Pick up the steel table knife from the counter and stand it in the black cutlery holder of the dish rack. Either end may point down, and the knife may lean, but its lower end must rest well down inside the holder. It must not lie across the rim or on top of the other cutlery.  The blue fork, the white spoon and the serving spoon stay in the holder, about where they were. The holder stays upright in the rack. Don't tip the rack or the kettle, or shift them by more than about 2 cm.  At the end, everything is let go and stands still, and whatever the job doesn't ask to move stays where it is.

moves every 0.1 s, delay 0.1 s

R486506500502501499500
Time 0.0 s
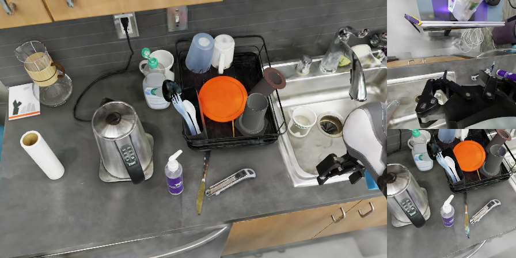C560 R587697326479597486403477488088e580601222

R473513499504503498500
R460518499506505497500
R466514498505505497500
R464513497506505497490
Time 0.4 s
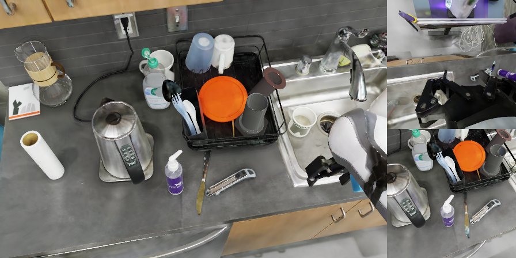C560 R582700327480597487403479489088e580601222

R463513498507506498490
R458515498508507498492
R467512497507505498500
R466513496507505498489
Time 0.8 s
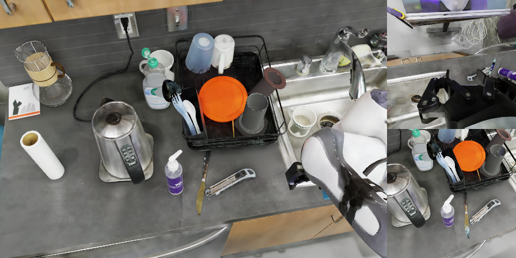C560 R570706327483598492402483491078e579602218

R464514497508506498489
R458516498508507498492
R468512497507506498500
R467512497507506498489
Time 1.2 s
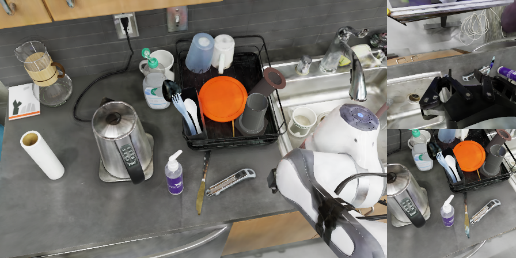C560 R559711327486599498401486494067e578602216

R465513498507506498489
R459516498508506497489
R469512497506505498500
R468514497506505498489
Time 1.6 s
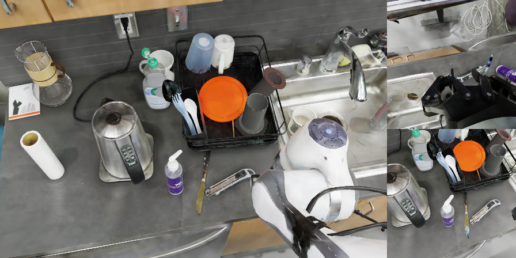C560 R550714327489599504401489497056e578603216

R466515498506506498489
R460518499506507498491
R469515498505505498500
R468517499504505498495
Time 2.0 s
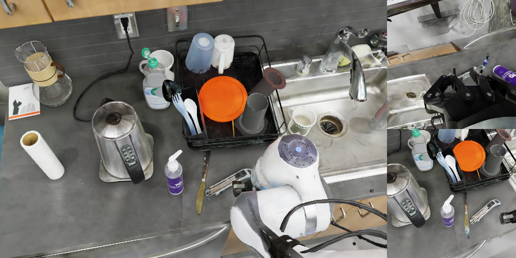C560 R538719325492599511400492501045e576602217

R466518501505506498495
R460521502506507498500
R468517501504505498500
R467519501503505498500
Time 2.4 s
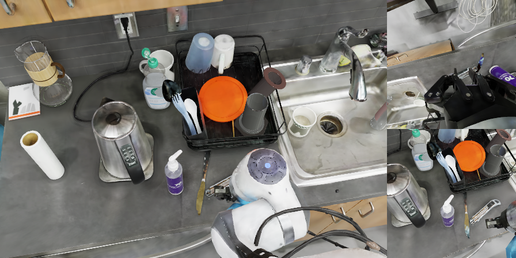C560 R530723326496599516400495504039e573600221

R465519505504505498500
R462519508505505498500
R469516509503504498500
R472515510502504498500
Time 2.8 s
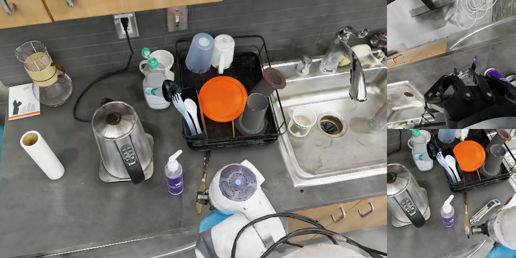C560 R518729324499598521400497508039e567599228

R475513511502504498500
R477512511503504499500
R479511510502503499500
R482509509502503500500
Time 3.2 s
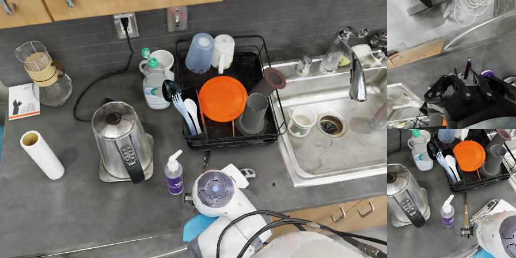C560 R512732325501597524401499511039e561598235

R485507508
R487505508
R488504507501502500500
R488504507
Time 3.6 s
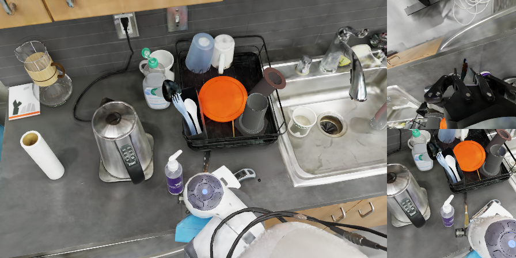C560 R508735326502597525401499512039e558598240

R487504507502502499500
R490503506
R493502506
R495500506
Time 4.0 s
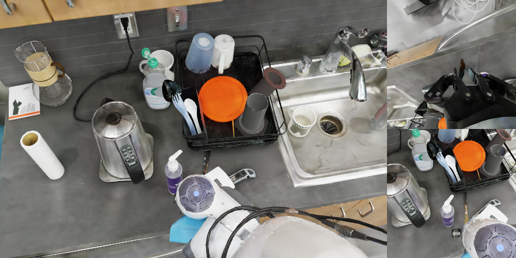C560 R506736327504597526401501513039e556598242

R496499506
R496499505
R497499505
R497499504
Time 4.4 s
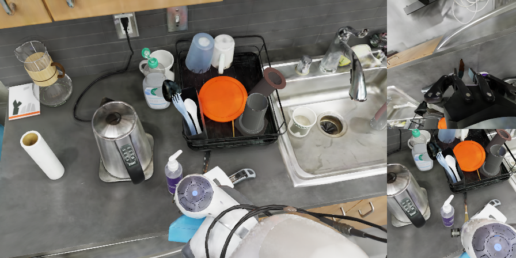C560 R505737327504596526401500514039e556598243

R498500503
R499500501
hold
hold
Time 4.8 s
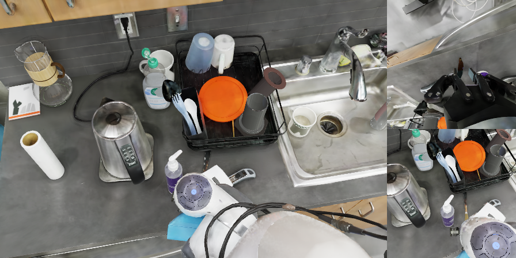C560 R505736328504596527401500514039e556598244

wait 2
R501502501
R501505502
R501507503
R500509503
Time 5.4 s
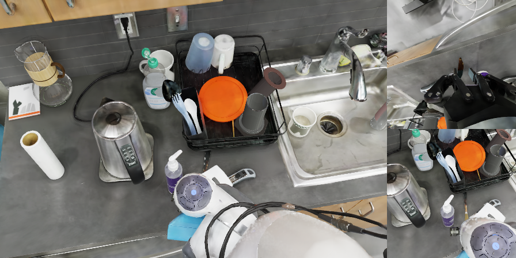C560 R505737329504596527401500514039e556598245

R500510503
R499508503
R499508503499500501500
R499508503
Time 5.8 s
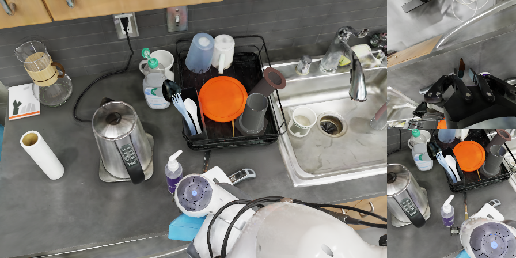C560 R505739329504596527401500514039e555598248

R499509503
R499509503
R499509502
R499509502
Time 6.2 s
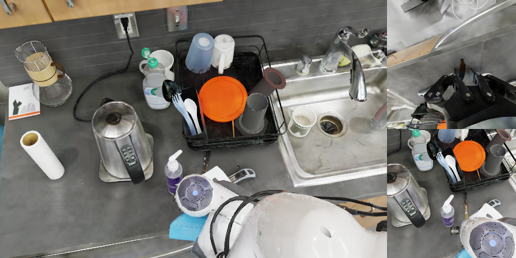C560 R505742330504596527401500514039e555598252

R500500500
R500500500500500500500
hold
hold
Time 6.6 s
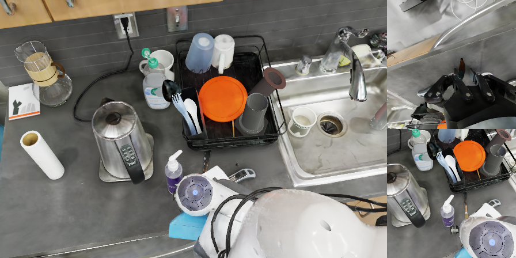C560 R505742331504596528401499515039e555598254

R501500499500499500461
R501500499500499500461
R502500499500500499463
R503501498499500499474
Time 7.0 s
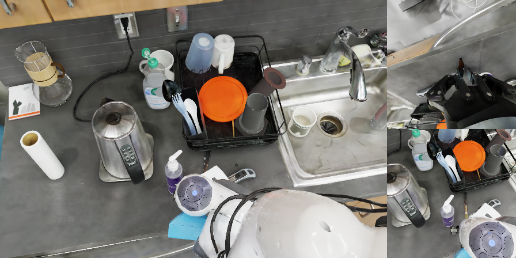C560 R504742331503596528401499514022e555598253

R500500500500500500500
hold
hold
R500500500500500500514
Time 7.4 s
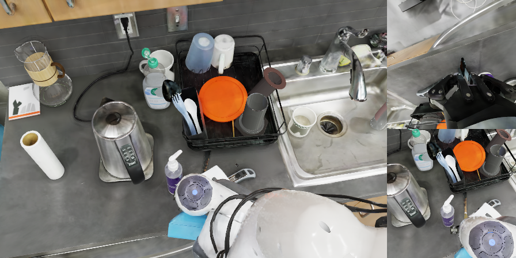C560 R504741331503596528401499515017e555598253

R499499493500500500483
R498498487500500500483
R498496480500500500477
R499493475501499499483
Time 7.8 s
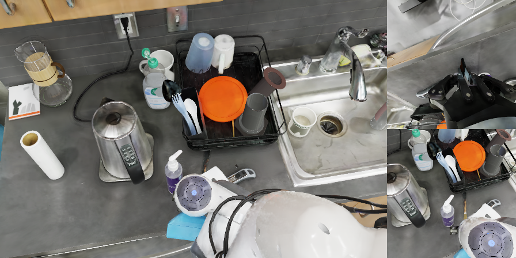C560 R503741330502596527401498515017e555598252

R502485472501499499483
R504478471502499498483
R506470472503499497490
R507464473503499497490
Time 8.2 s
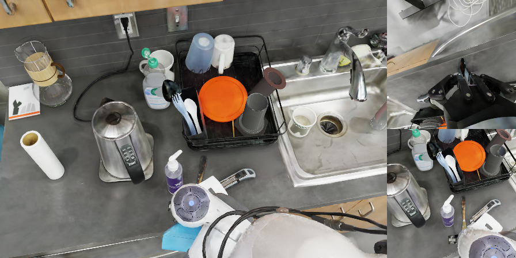C560 R500740321501597525401497515017e556598244

R509470481503500497490
R510478490503500497490
R511487496502500498490
R511493498
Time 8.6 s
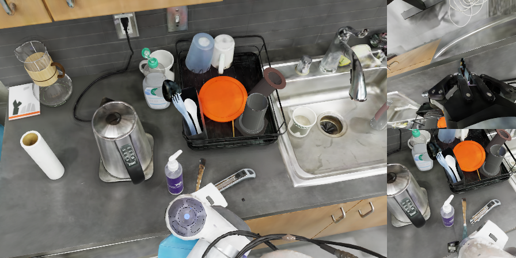C560 R500733316502596528401497515017e559598232

R510496498
R508496497
R506496497
R504496498
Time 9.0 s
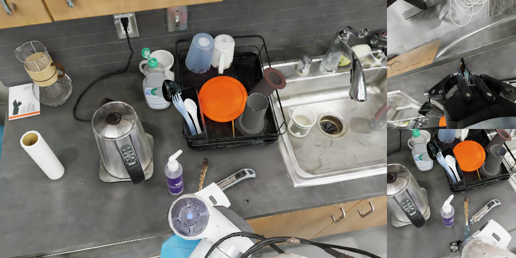C560 R501733316502596527401498515017e560599231

R502497499
R501498500
hold
hold
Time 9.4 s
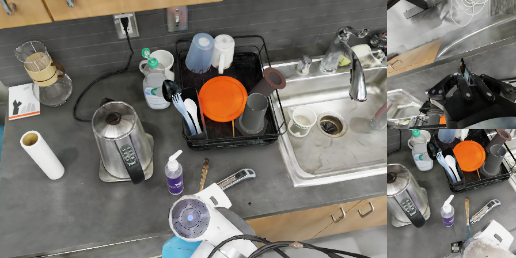C560 R502731316503596528401499515017e561599228

hold
hold
R499494500
R499486500
R497472496498505505490
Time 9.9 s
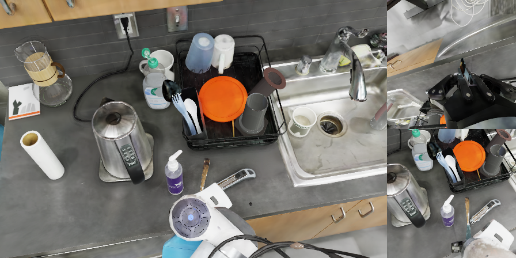C560 R503731316503596527401499515017e562599227

R494459493496510510490
R492451492494514514490
R492447492494516515490
R493448495494516516490
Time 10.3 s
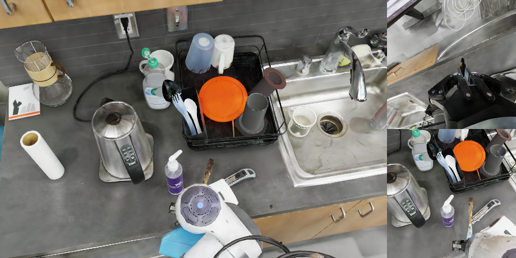C560 R501721314496598522404490526017e570600221

R493450499493517516490
R493453505492517516490
R493455510492518516490
R492457517491519516490
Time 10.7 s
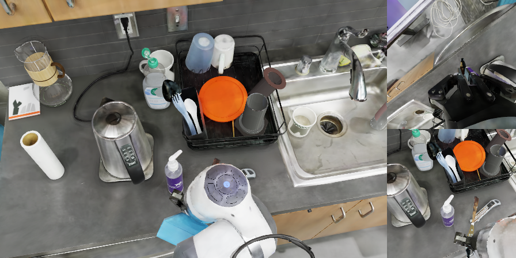C560 R499707313482597516412477542017e579604213

R491458521491520516490
R490457525490521516490
R490456529490521515490
R490455532490521515490
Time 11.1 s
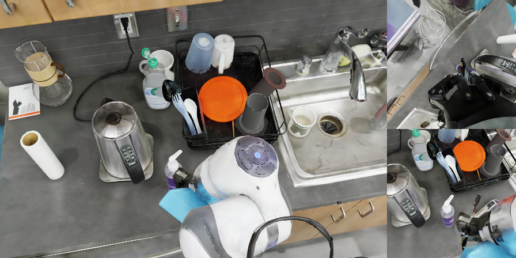C560 R497695317468594513424467556017e582605212

R491454534489522515490
R490453535488522515490
R489453536488522515490
R488453537488522514490
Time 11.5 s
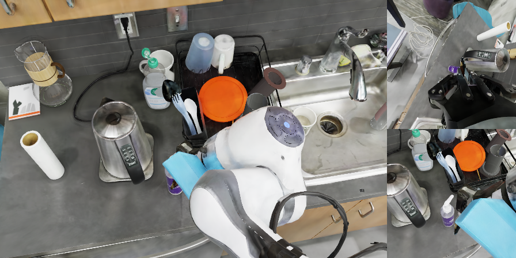C560 R494680324454588512442460571017e583604213

R488454537487522514490
R488456538487521514490
R488459539487521515490
R489465543486521515490
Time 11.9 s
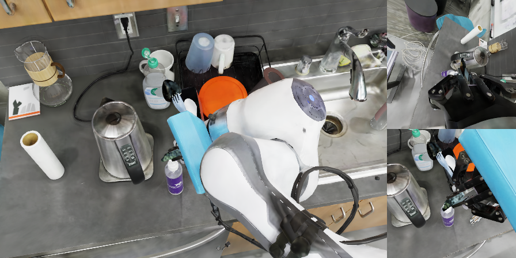C560 R490663332440579515466458584017e582603215

R490471545486522515490
R491480552486522515490
R491488558487522515490
R492498565487522514490
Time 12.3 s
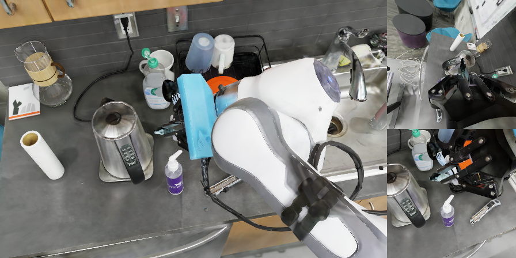C560 R487651340429568517488464592017e580602220

R494505566488521512490
R495510560489518509490
R496512554491516507490
R496512547492514506490
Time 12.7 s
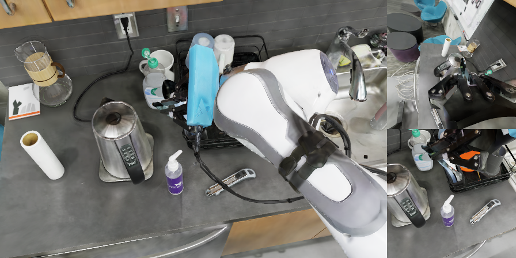C560 R485650353423560523506471596017e577599228

R497511542493513505490
R498511537494511504490
R499511533495510503490
R499511531496509502490
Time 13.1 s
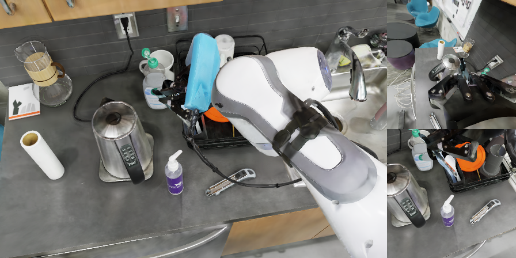C560 R484651360421556526515476596017e575598234

R499511529496508501490
R500512528496508501490
R500512528496508501490
R500512526497507501490
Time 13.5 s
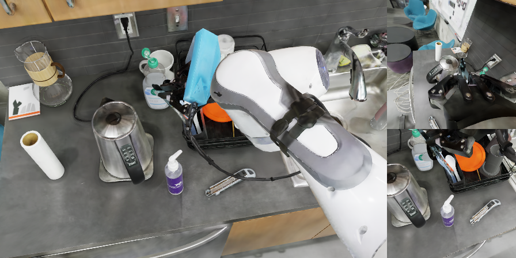C560 R483651364421554527519479596017e574597236

R501512523497506500490
R501511521498505499490
R501511519498505499490
R501511518498505499490
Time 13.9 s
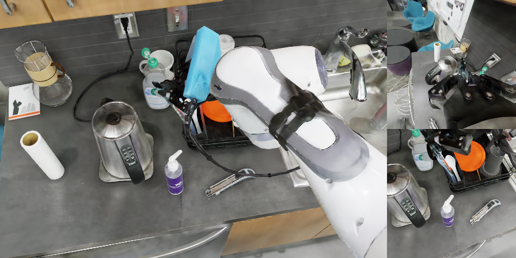C560 R483652365420553528520480596017e573597238

R502511518498505499490
R501510516498504499490
R500507511498503499490
R499503506
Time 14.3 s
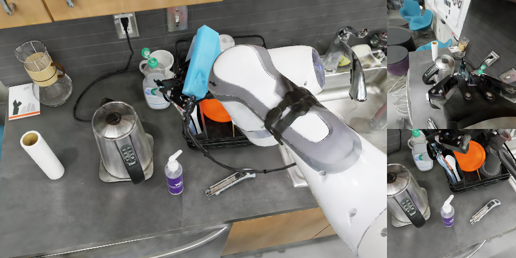C560 R484654369421554530523481595017e573597240

hold
R500498499
R501498497
R502499497
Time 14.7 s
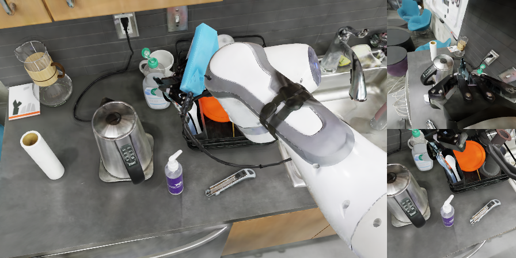C560 R483655371422554530524482595017e572597242

R502499497
R502499497
R502499497
R502500497
R502500497
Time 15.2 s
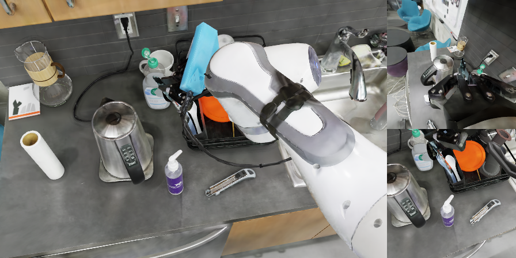C560 R483654371422554530525482595017e572597242

R501501497
R501502497
R501502497
R501503497
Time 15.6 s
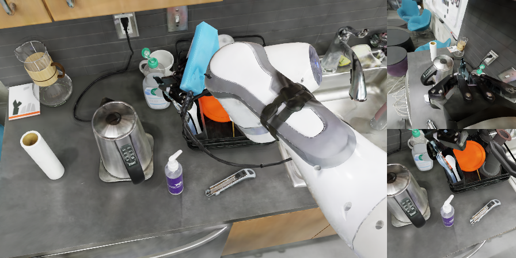C560 R483654371422555531524482595017e572597242

R501502498
R501501498
hold
hold
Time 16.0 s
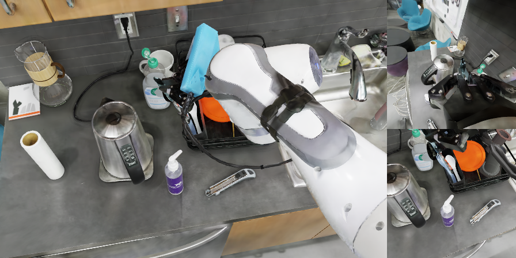C560 R484654370422555530524482595017e572597241

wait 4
R502507501
R505513502
R506521502
R507526503
